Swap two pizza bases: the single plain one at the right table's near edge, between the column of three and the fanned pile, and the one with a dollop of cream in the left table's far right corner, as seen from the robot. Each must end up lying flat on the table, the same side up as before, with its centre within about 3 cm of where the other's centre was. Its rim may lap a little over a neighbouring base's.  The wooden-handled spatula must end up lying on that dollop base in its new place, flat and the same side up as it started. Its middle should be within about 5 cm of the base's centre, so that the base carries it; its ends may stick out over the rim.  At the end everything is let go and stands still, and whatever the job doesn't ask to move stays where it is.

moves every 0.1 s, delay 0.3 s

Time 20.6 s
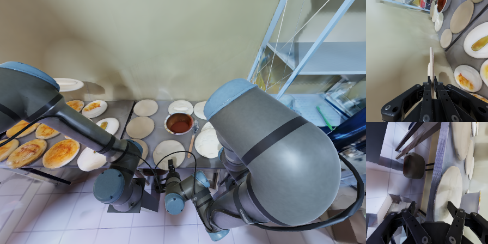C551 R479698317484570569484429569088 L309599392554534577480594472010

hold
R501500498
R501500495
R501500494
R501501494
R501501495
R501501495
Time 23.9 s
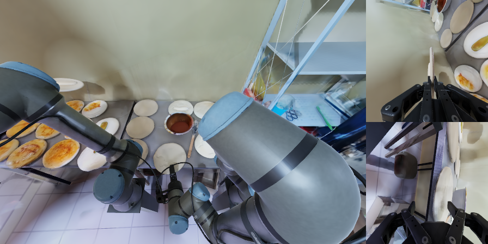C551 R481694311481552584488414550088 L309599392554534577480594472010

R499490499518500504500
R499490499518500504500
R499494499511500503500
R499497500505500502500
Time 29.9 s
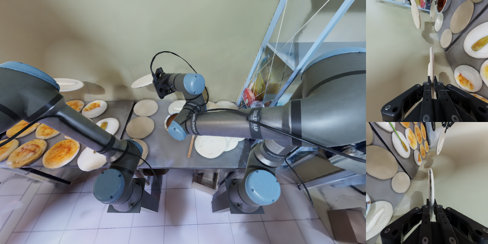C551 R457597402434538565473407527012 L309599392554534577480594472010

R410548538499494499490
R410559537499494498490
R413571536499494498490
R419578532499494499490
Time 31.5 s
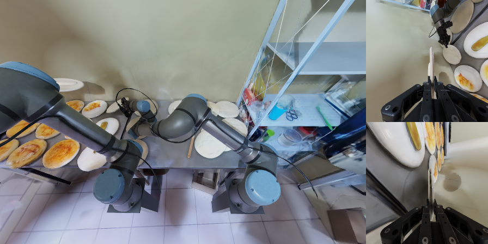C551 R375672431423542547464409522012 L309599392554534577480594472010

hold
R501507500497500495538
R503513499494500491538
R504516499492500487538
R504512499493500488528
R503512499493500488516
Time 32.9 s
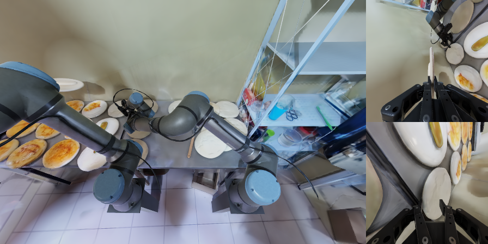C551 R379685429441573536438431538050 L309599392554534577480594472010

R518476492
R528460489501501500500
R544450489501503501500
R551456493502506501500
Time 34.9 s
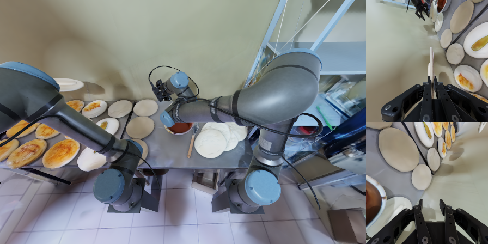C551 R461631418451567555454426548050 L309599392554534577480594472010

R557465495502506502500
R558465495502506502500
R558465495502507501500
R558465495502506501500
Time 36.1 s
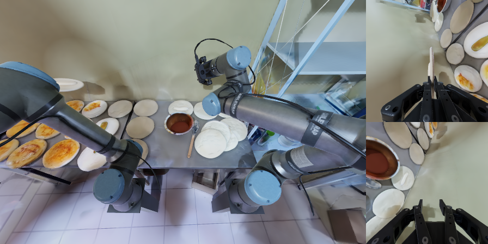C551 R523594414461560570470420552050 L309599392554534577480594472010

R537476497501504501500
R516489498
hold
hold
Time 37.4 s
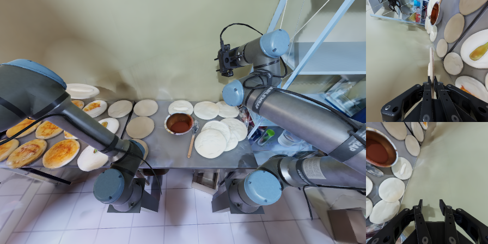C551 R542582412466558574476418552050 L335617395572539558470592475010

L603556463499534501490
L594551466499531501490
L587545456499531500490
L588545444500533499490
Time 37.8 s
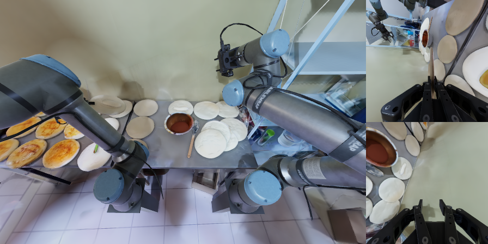C551 R542582412466558574476418552050 L373639388588541524461591487010

L581539448500530498490
L566532445501527497490
L560528440501527497490
L573534422500534496490
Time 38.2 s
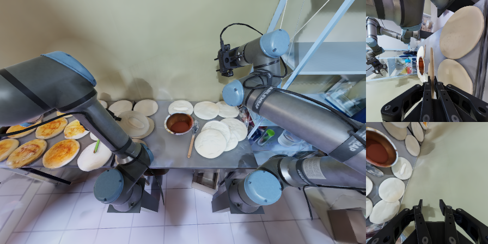C551 R542582412466558574476418552050 L406656370591540487460591503010

L550523438500526497490
L530513460500516497490
L513505482500507498490
L503501495
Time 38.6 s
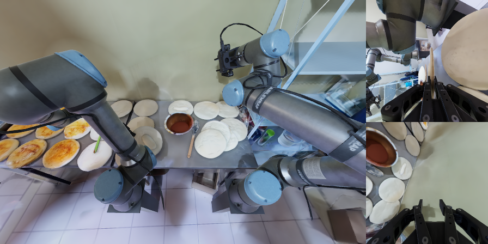C551 R542582412466558574476418552050 L426665348583537458467593516010

hold
hold
hold
L519504501
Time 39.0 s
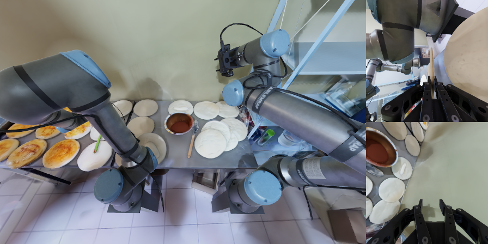C551 R542582412466558574476418552050 L429667344581536453469593518010

L561512499
L598518492
L592516486
L550508490
L514502497
hold
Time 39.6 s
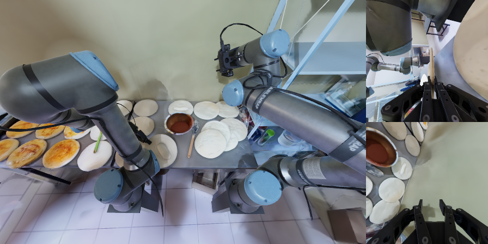C551 R542582412466558574476418552050 L456672342581535453470594518010

hold
hold
L498505501503500505524
L496511502506500510524
L495516502508500514524
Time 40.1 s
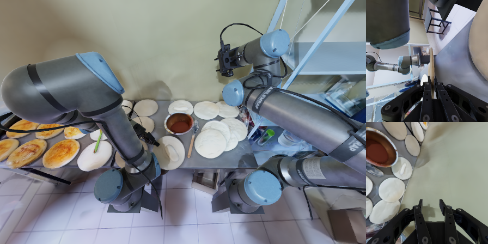C551 R542582412466558574476418552050 L459672341581535453470594518010

L495516502508500514512
L495516502508500514500
L495515503508500514500
L495515503508500514500
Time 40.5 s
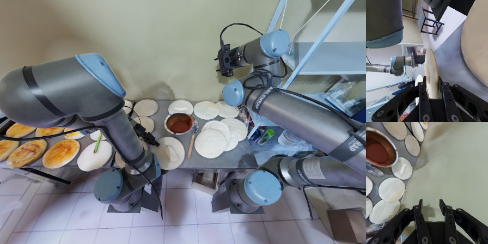C551 R542582412466558574476418552050 L458677342575550456457587525034

L495515503508500514500
L492512504507500511500
L490508506505500508500
L487503507503500504500
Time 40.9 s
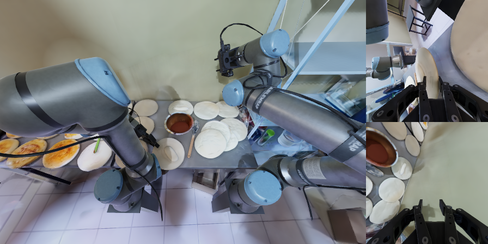C551 R542582412466558574476418552050 L456682343564567462442575533034

L487502507502500503500
L483493510
L481486512501500502500
L481469508501501505500
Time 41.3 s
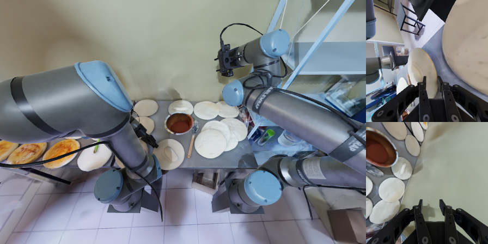C551 R542582412466558574476418552050 L452684345559573466437568537034

L484459503501502509500
L490453494500503514500
L495455488500503517500
L499456483500504520500
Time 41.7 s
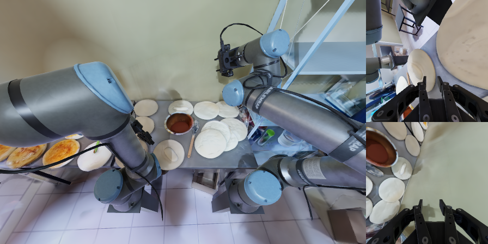C551 R542582412466558574476418552050 L445675348554577466434564538034

L500456483501504520500
L500472490501503513500
L500488496501501506500
hold
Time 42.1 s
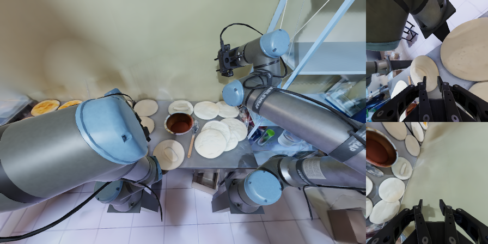C551 R542582412466558574476418552050 L444659343534587464423548541034

hold
hold
hold
L501501500
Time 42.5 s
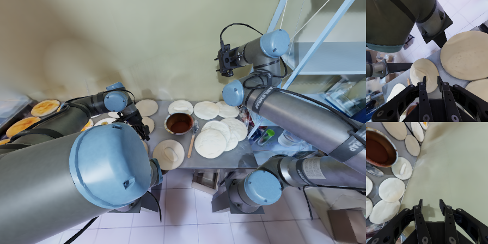C551 R542582412466558574476418552050 L444656342529589464420543542034

L503503502500500502500
L508507505500499504500
L513511508500499507500
L518514511500498509500
L523516512501498511500
L529518513503497512500
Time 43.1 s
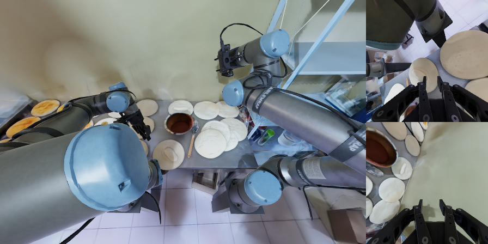C551 R542582412466558574476418552050 L446658344526590465418540542034

L535519513505496513500
L541521512506496512500
L546521510507495511500
L550521507508495510500
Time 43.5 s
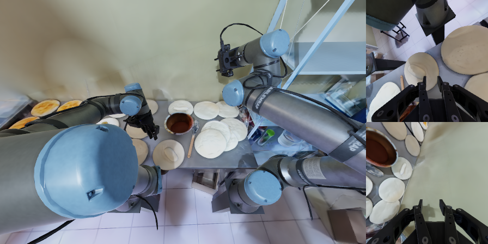C551 R542582412466558574476418552050 L456664349513594468412526540034

L554520502510494509500
L556519498510494507500
L557518493510494505500
L556516490510494503500
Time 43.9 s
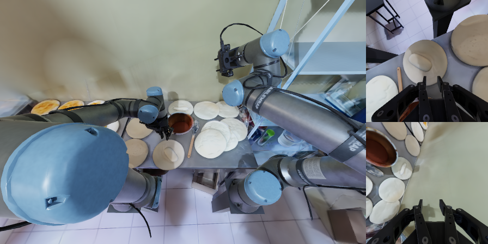C551 R542582412466558574476418552050 L474671352502598478407510536034

L553514486510494502500
L548513484509494500500
L542511483507495500500
L534509484506496499500
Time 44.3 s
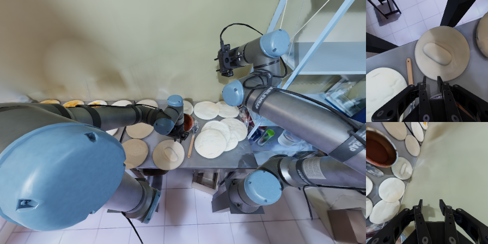C551 R542582412466558574476418552050 L494677350499600491404501529034

L525506487504497499500
L516503492503498499500
L507502496
L502501499
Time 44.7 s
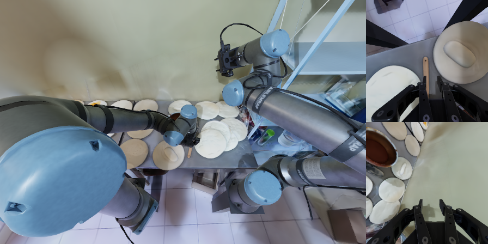C551 R542582412466558574476418552050 L507680344500600499403500524034

hold
hold
hold
hold
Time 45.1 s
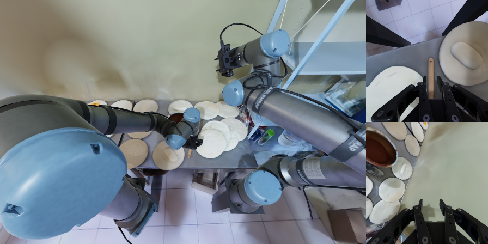C551 R542582412466558574476418552050 L509681343500600500403500523034

L500501500
L500502500
L500503500
L499503499
L499503499
L499503499
L499504499
L499504499
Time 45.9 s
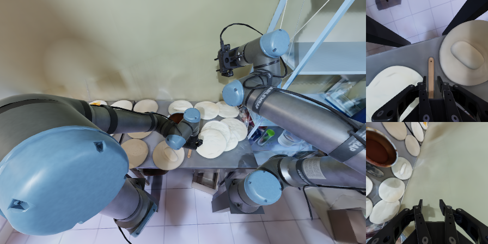C551 R542582412466558574476418552050 L509681343500600501403500523034

L499503499
L499503499
L499503499
L499504499
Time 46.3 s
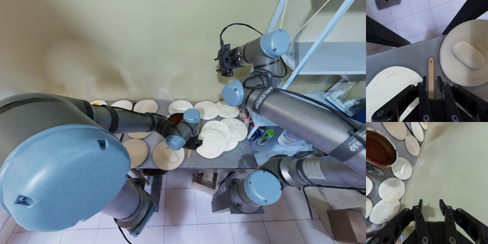C551 R542582412466558574476418552050 L509682343500600501403500523034

L499504499
L499504499
L499503499
L499503499
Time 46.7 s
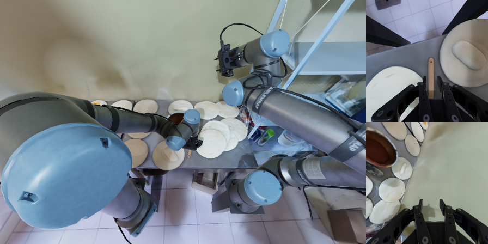C551 R542582412466558574476418552050 L509683343500600501403500523034

L499503499
L499504499
L499503499
L499504499
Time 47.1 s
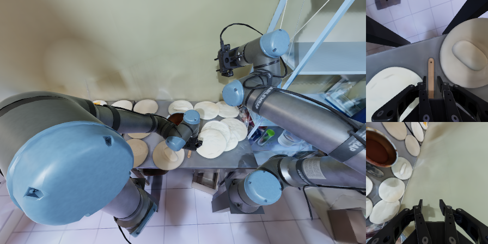C551 R542582412466558574476418552050 L509684343500600501403500523034

L499503499
L499504499
L499503499
L499503499
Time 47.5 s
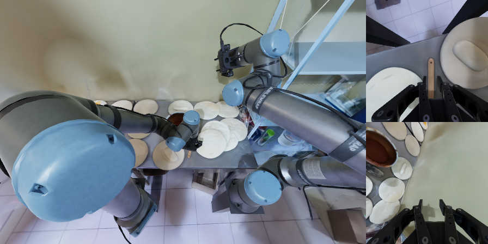C551 R542582412466558574476418552050 L509685343500600501403500523034

L499503499
L499504499
L499504499
L499503499
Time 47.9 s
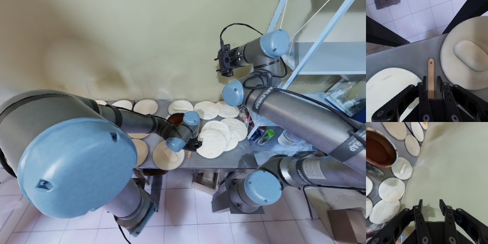C551 R542582412466558574476418552050 L509686343500600501403500523034

L499502499
L499503500
L499503500
L499504499
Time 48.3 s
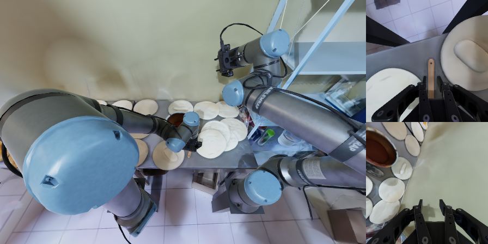C551 R542582412466558574476418552050 L509687343500600501403500523034

L500503499
L500503499
L500503499
L500503499
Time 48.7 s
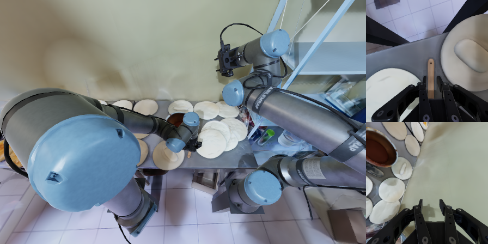C551 R542582412466558574476418552050 L508688343500600501403500523034

L500503499
L500502499
L500503499
L500503499
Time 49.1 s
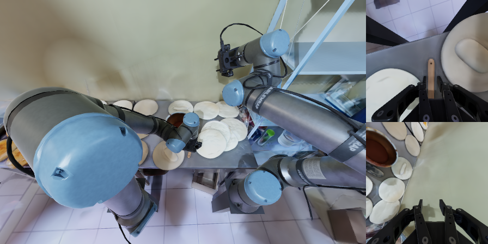C551 R542582412466558574476418552050 L509689343500600501403500523034

L500503499
L499503498
L499503498
L499502498
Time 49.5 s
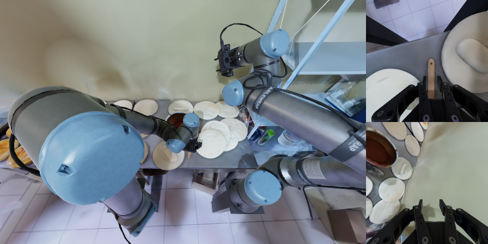C551 R542582412466558574476418552050 L509690343500600501403500523034

hold
hold
hold
L500500499499500500466
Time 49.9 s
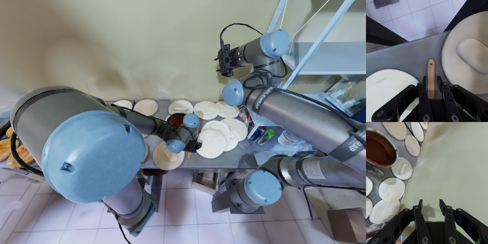C551 R542582412466558574476418552050 L508690343500600500403500523034

L500500500499500500466
L500500500499500500468
L500500501500500500481
L501500501500500500481
L501500501500500500481
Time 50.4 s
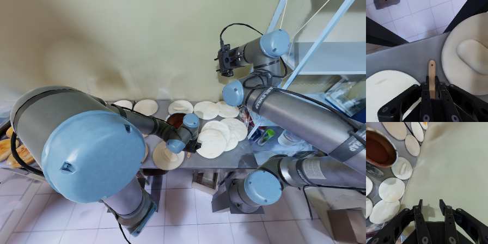C551 R542582412466558574476418552050 L508690343500600500403500523019

hold
hold
hold
hold
hold
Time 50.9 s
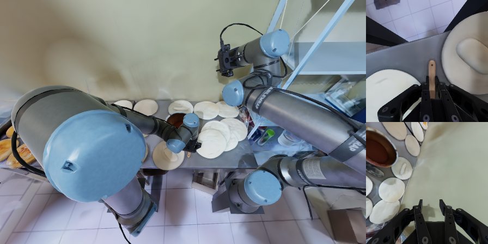C551 R542582412466558574476418552050 L508690343500600499403500523019

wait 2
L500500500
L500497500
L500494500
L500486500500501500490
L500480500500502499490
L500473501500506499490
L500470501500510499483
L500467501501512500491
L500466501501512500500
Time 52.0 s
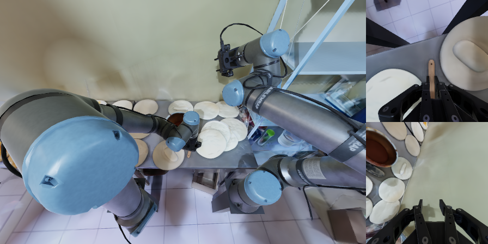C551 R542582412466558574476418552050 L508684342500600499403500526009

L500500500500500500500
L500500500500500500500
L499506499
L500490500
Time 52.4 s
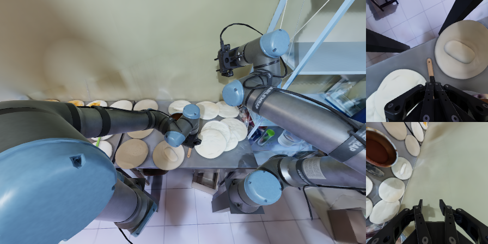C551 R542582412466558574476418552050 L508674343500600500408500538000

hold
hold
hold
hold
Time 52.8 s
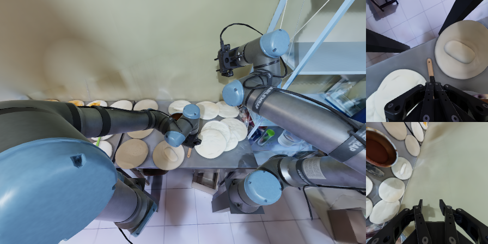C551 R542582412466558574476418552050 L508676342500600499407500537000

L500503501500498500533
L500506500500497500533
L499509500500496500531
L499509499500497500518
L499508499500497500500
L499507500
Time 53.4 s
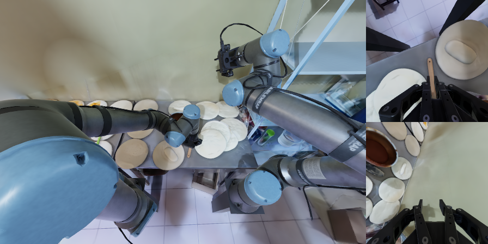C551 R542582412466558574476418552050 L508677343500600499406500534028

L499507499500497500500
L499507499
L499506499500497500500
L499506499
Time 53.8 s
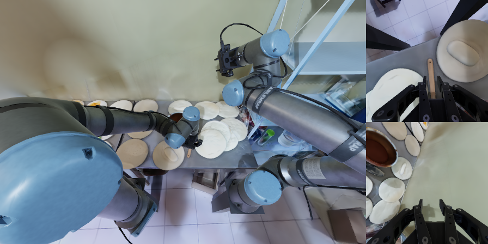C551 R542582412466558574476418552050 L508679343500600500405500531033

L499505499
L499505499500499500500
L499504499500498500500
L499504500
